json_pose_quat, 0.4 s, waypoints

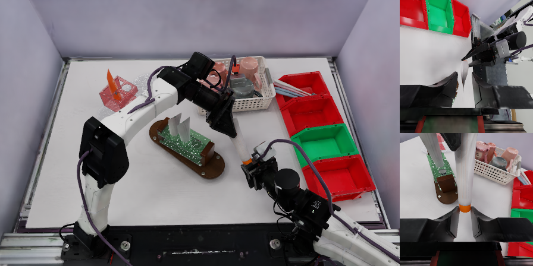R 210 -148 129, 83 48 -29, 52 -85 8, 27. L 277 -98 220, -32 -85 -43, -83 3 55, 40. Camera -173 2 946, 52 -1 -86, -1 -100 0
{"right": {"position": [0.210, -0.148, 0.129], "rotation": [0.130, -0.766, -0.242, -0.581], "gripper": 0.027}, "left": {"position": [0.277, -0.098, 0.220], "rotation": [0.515, 0.679, -0.501, 0.147], "gripper": 0.040}}

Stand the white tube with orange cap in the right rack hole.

{"right": {"rotation": [0.129, -0.770, -0.238, -0.578], "gripper": 0.000}, "left": {"rotation": [0.516, 0.679, -0.501, 0.146], "gripper": 0.000}}
